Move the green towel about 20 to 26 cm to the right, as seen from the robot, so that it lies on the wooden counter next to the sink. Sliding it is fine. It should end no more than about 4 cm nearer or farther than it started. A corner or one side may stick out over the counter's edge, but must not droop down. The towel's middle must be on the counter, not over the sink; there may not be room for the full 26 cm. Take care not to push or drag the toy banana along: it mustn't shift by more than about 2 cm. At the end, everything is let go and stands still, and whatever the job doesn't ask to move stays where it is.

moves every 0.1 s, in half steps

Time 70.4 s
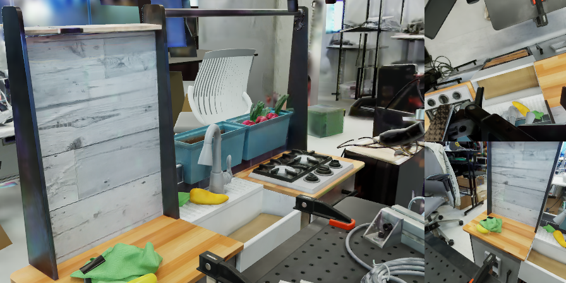C516 R546503458515599507415516450084e590411349

R481518496500496500488
R463536495498494502488
R444556489498490502489
R429570485496488503500
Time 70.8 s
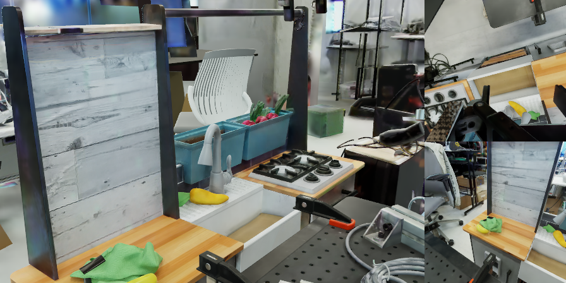C516 R542507458514599508416516448072e588411351

R423576484497486505500
R440558488497490505500
R442556488497492505500
R440556488497490505500
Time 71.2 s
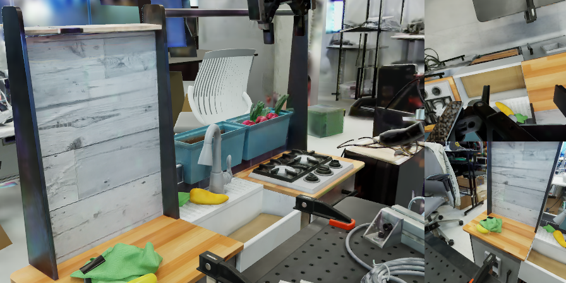C516 R533517456513599507420515442072e584411356

R431562485497488505500
R444550485497490505500
R442554486497490505500
R440556486497490505500
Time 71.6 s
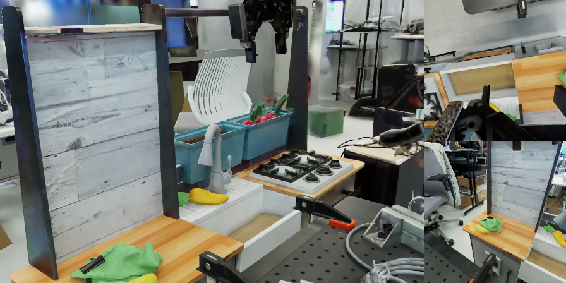C516 R525524455512599507423514438072e580412360

R431564485495488507500
R444552487495490505500
R442556488495490505500
R440556490497488505500
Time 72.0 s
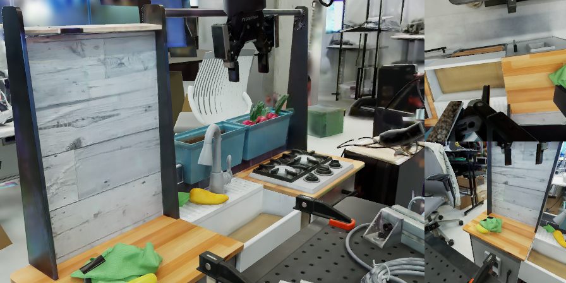C516 R517532453510599506425512435072e575413364

R430560489497486505500
R440548492497490505500
R436552492495490505500
R433554495495488505500
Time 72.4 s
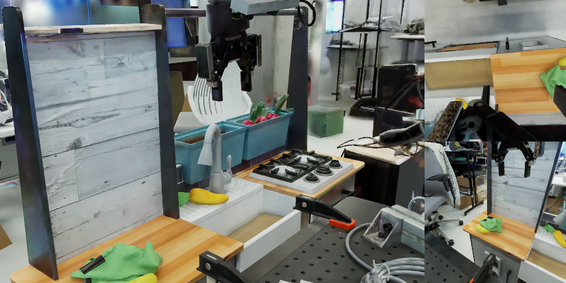C516 R510541451508599506429510431072e570415369

R427560496495486505500
R439548496496488503500
R435552497496488503500
R431556497497488505500
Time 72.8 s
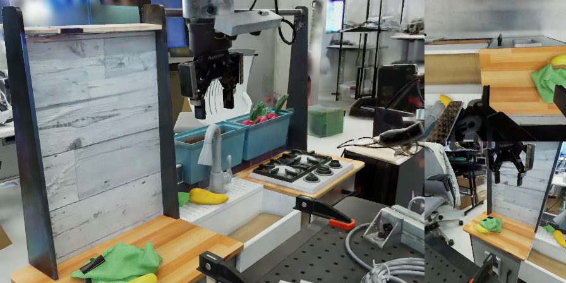C516 R501550449507600505433508426072e563418375

R425562496497486505500
R439550496496490503500
R435554497494490503500
R431556497495488505500
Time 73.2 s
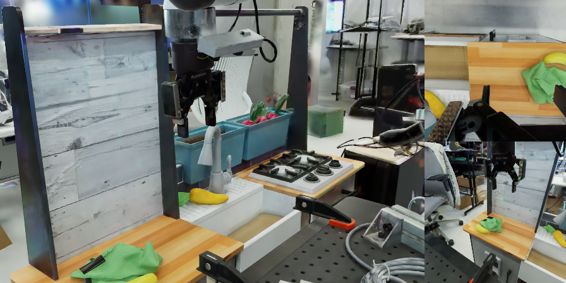C516 R493558448506600504437507422072e557422379

R423562496495486505500
R437552496497490505500
R435556495496490503500
R431558495497488505500
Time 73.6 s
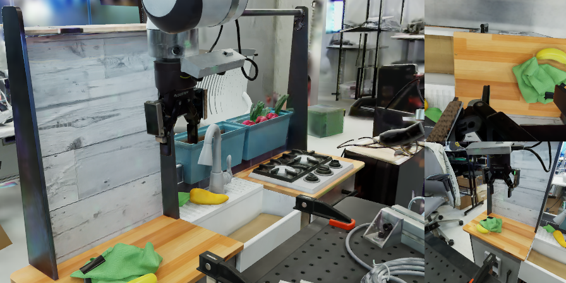C516 R484566446504600503441505419072e551427384

R423564494495486505500
R437552496496488503500
R435556497496488503500
R435554499496488503500
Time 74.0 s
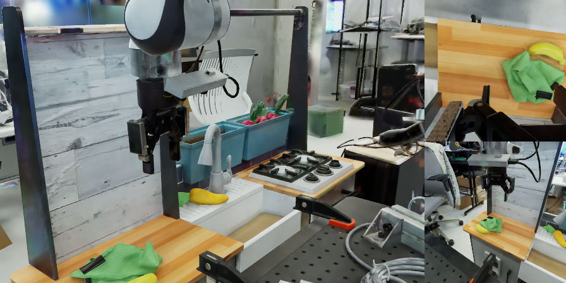C516 R476574445503600502446503416072e545433388

R435554499497488505500
R441550500497490505500
R454540500498492502500
R460532501498494502500
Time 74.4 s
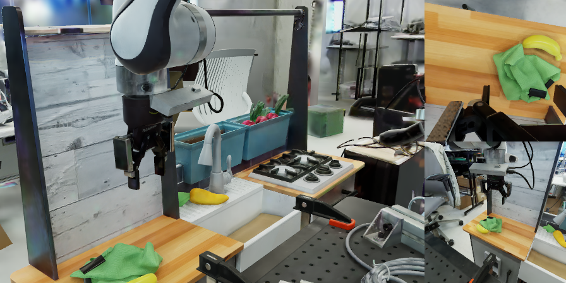C516 R470580444501600501449502414072e541438391

R464524501498494502500
R466520501498494502500
R470518502498494502500
R474518502498494502500
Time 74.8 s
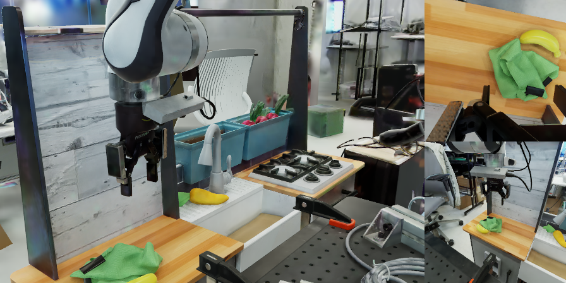C516 R466584444501600500451501413072e538442392

R476518501
R476516499
R476516499
R480512501
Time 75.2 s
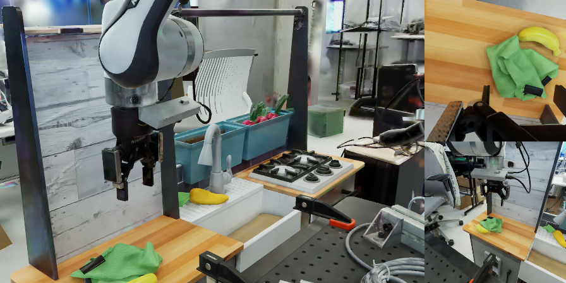C516 R464586443500600500452500412072e537444393

R484508500
R488504502
R490502501
R490500501
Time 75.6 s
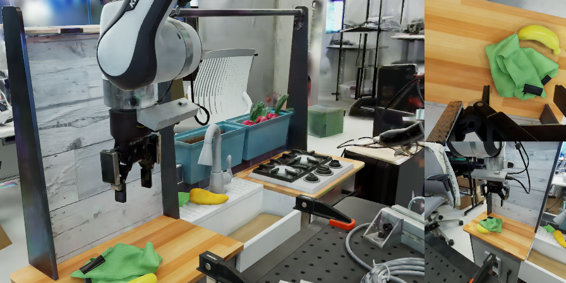C516 R463586443500600500452500412072e536445393

R490500501
R492502499
R496502499
hold
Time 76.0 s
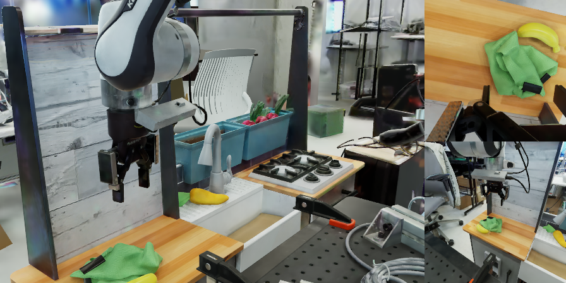C516 R462586443500600500453500412072e536445393

hold
hold
hold
hold
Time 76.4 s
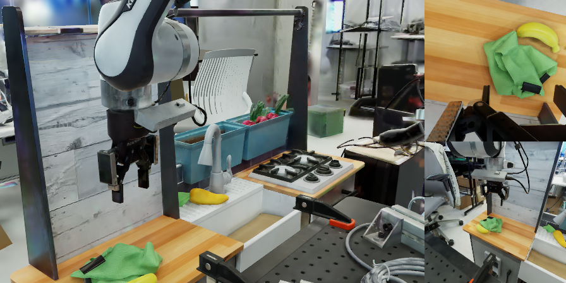C516 R462587443500600500453500412072e536445394

R500528500
R498556500
R494584501
R490602503
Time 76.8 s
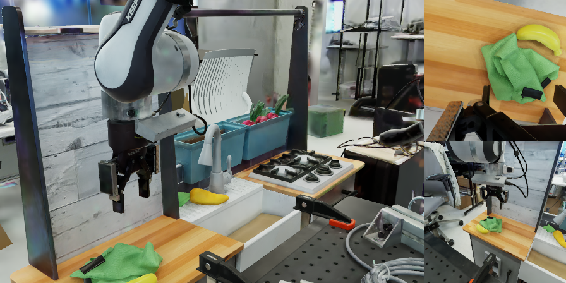C516 R462591443500600499453499412072e534448395

R487608506
R485608510
R485606510
R485598512
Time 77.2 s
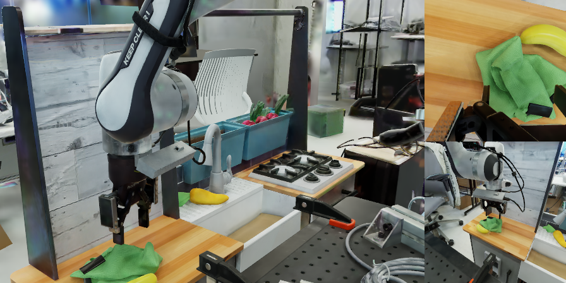C516 R461609442500600498453498412072e529460398

R487572512
R490562514
R492550513
R494544513
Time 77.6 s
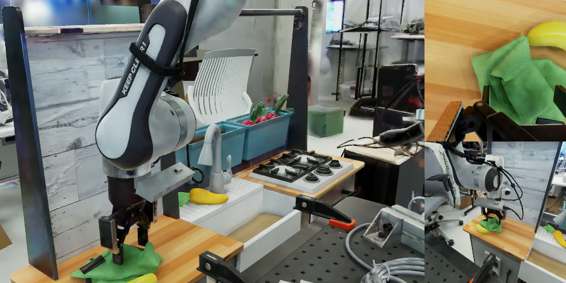C516 R461618442500600498453498412072e526468400

R495532511
R497528508
R497524508
R497518508
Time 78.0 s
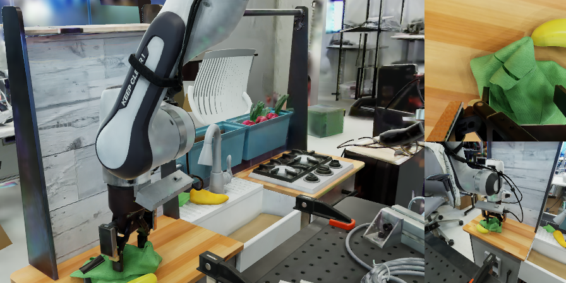C516 R460622443500600498453498412072e525471400

R499514506504498499460
R501514506504498499460
R501512504504498499460
R502514500502498500460
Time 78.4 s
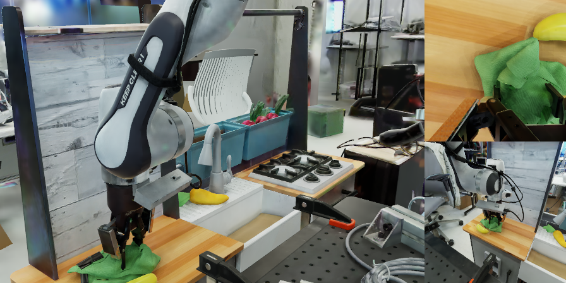C516 R459621444499600499453499412048e525472400

R506518497502498498460
R513526494502498498460
R513524494502498498460
R513524494502498498460
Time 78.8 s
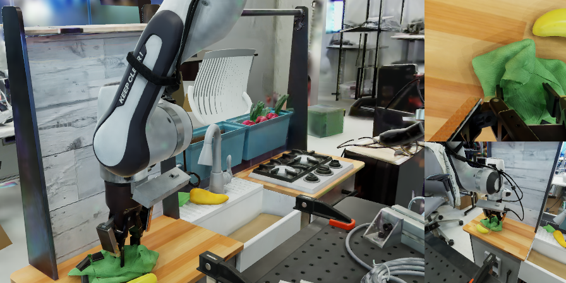C516 R458620444499600499453499412046e525471400

R513524494
R513524494
R513524494
R513524494
R513510494
R512494496
R512494496
R512496496
R511496494
R511496494
R511496494
R511496494
R511496494
R511496494
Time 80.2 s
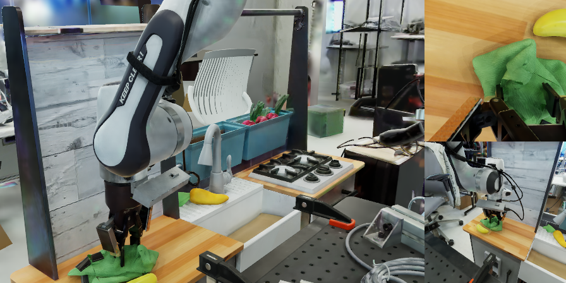C516 R458620444499600500454500411046e525471400

R512496496
R510498497
R508498499
R504498499
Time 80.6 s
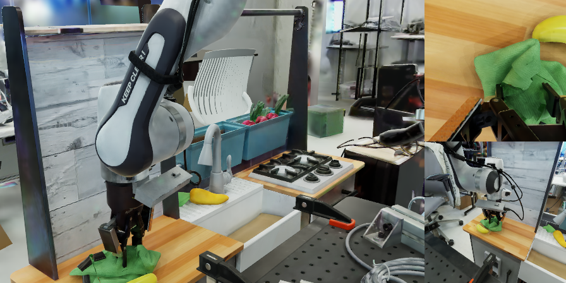C516 R460620443500600500454500411046e525470400

hold
hold
R499500504
R497500505
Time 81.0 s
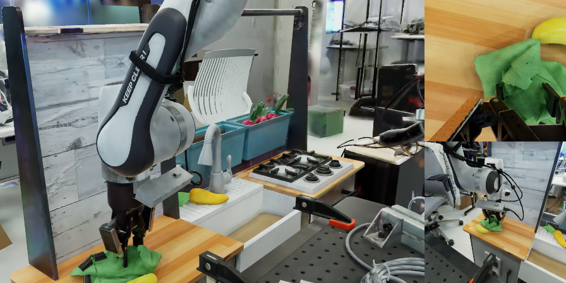C516 R460620443500600500454500411046e526470400

R506500513500504500490
R517500524500508500490
R536500546500516500490
R553500561498522500490
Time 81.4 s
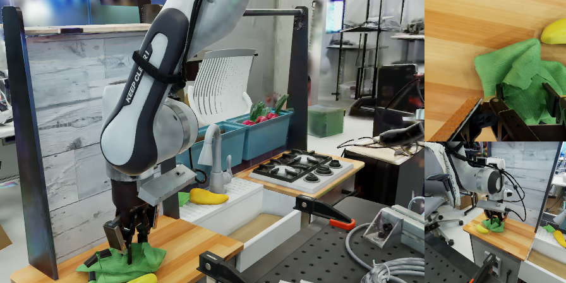C516 R463620447501600501450501413046e526470401

R543500549498518502490
R547500550496520503490
R549500550496522503490
R551500550496524503490
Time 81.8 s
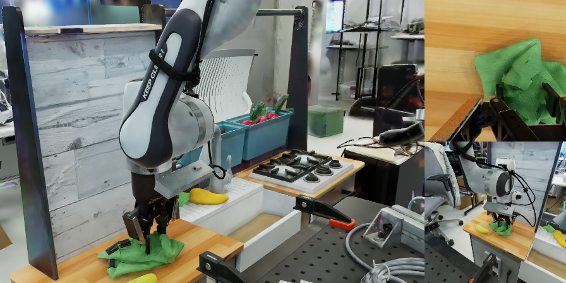C516 R470620455501600501443502418046e530470404

R560500552496526503490
R566500552496528503490
R565500548497528505490
R567500547497528505490
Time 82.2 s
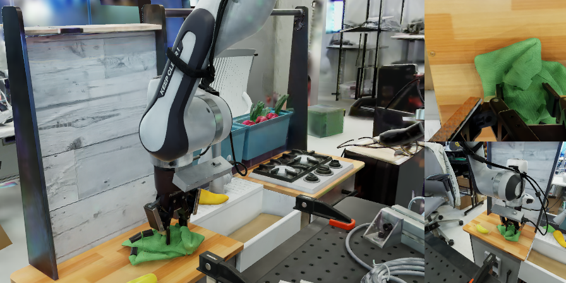C516 R480620464502600501433502426046e534469408

R564500544497526505490
R560502540496524503490
R542502529496520503490
R533502524497516505490
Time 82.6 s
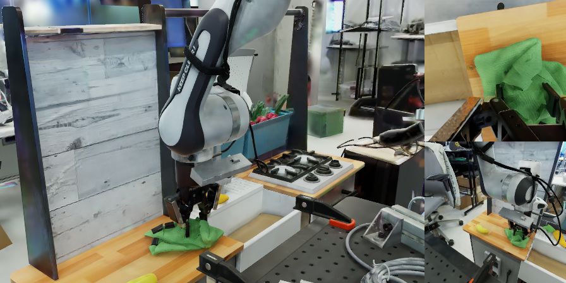C516 R491620472502600501424502434046e538469412

R525504519497514505490
R520504515497514505490
R518504516497512505490
R514504512496510503490
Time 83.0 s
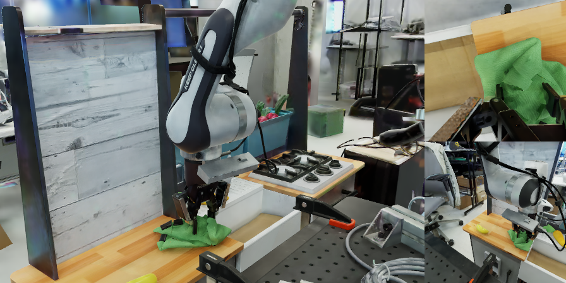C516 R495620475501600501421502438046e540469413

R510504511498508502490
R507504509498508502490
R505504509497508505490
R506504511497508505490
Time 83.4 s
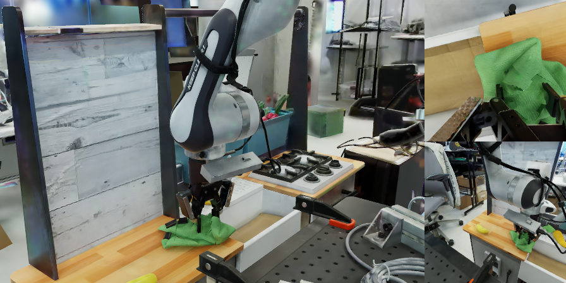C516 R498620477502600501419502441046e541469414

R506504511497508505490
R501504508497506505490
R497504505497504505490
R492504503
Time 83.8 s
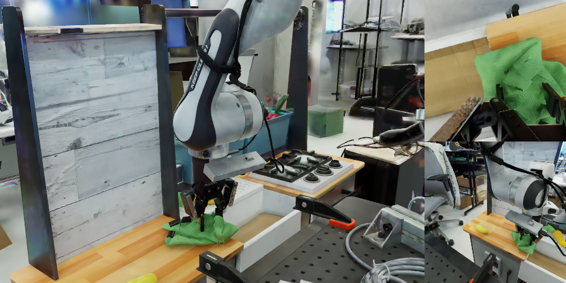C516 R499620478502600501418502442046e542469414

R490504501
R490504501
R490504501
R490504501
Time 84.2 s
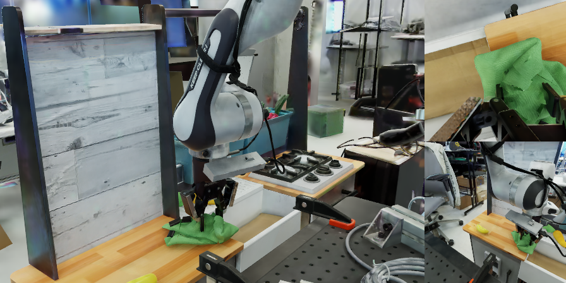C516 R499620478501600501417501444046e542469414

R490504501
R490504501
R492506501
R494506501
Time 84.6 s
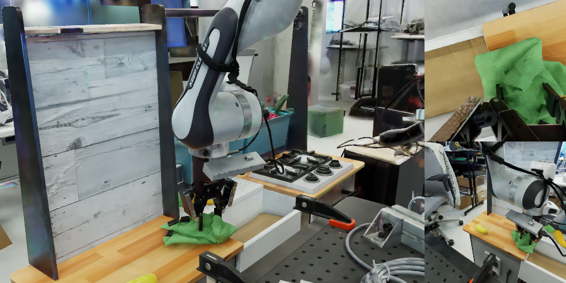C516 R498620478500600500418500443046e542469414

R496506501
R498506500
R500504500
R500504500500500498527
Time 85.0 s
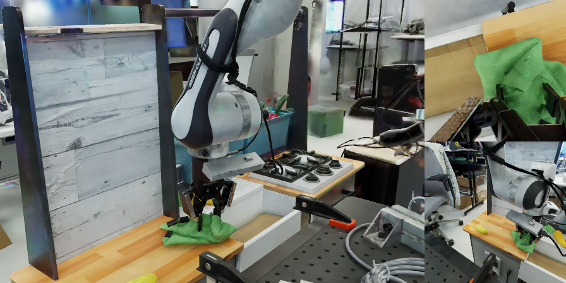C516 R498620478500600500418500443046e542469415

R502504500500500498527
R502504500500500498527
R502502500500500500520
R500498500500500500511
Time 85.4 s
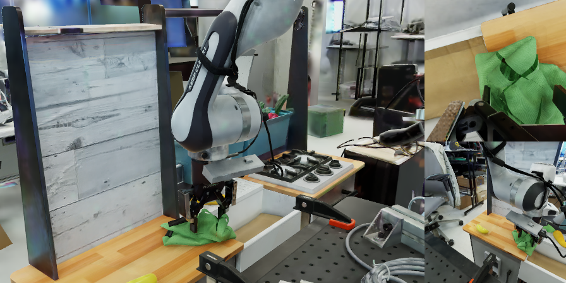C516 R498621478500600499418500443072e542470415

R500492502
R500492502
R500492500
R502494498
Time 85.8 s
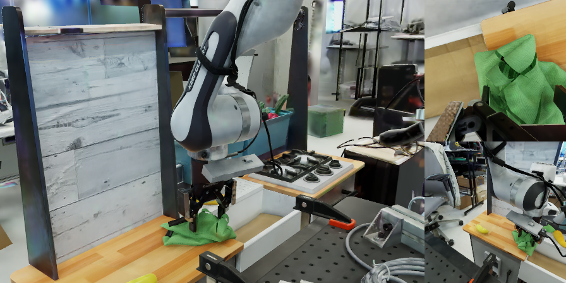C516 R498621478500600500418500443073e542470415

R502494498
R502494498
R502494498
R502494498
R502472498
R503452495
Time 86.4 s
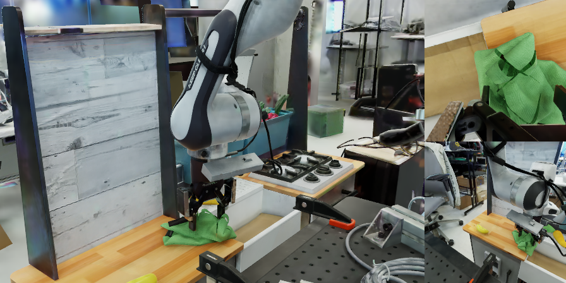C516 R498621478500600500418500443073e542470415

R505412493
R509378489
R516352482
R523338473
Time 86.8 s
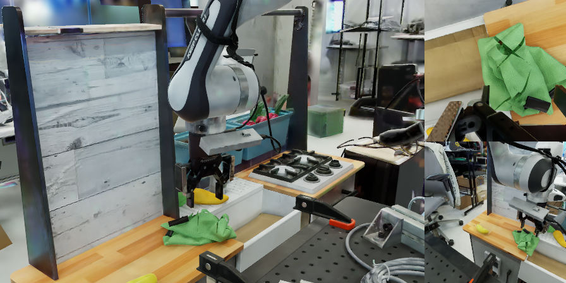C516 R496604480499600500418500443073e544459411

R530354466
R533374463
R528422466
R523462473
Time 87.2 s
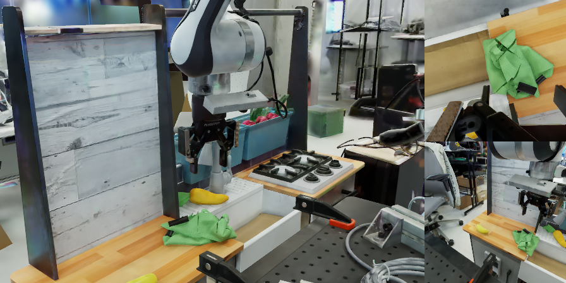C516 R499586478500600500418500443073e549445405

R515490480
R510504486
R507506491
R504502497
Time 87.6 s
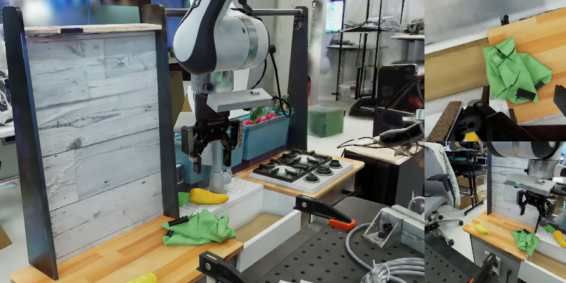C516 R501586475501600498418500443073e550443404

hold
R497496505
R497496505
R498498502
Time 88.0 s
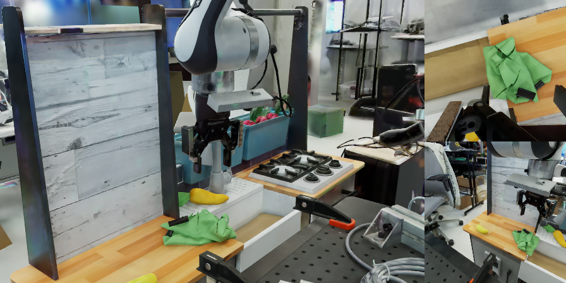C516 R501585475500600499418499443073e550443404

hold
hold
hold
hold
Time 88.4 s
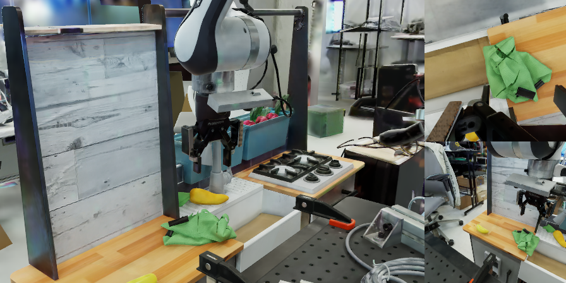C516 R501585475500600499418499443073e550443404

hold
hold
hold
hold
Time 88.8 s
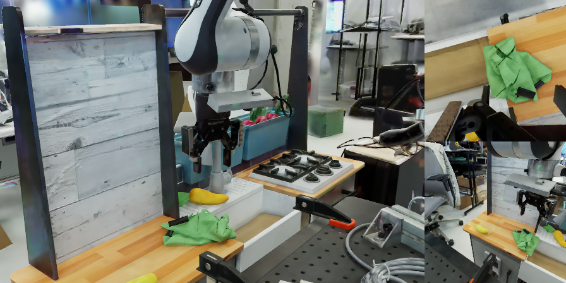C516 R501585475500600499418499443073e550443404

hold
hold
hold
hold
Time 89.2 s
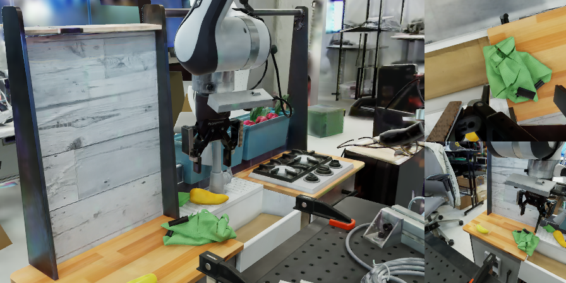C516 R501585475500600499418499443073e550443404

hold
hold
hold
hold
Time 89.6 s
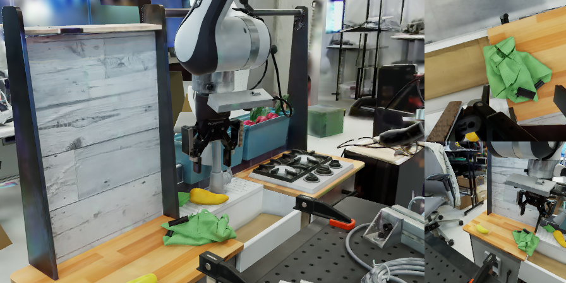C516 R501585475500600499418499443073e550443404

done
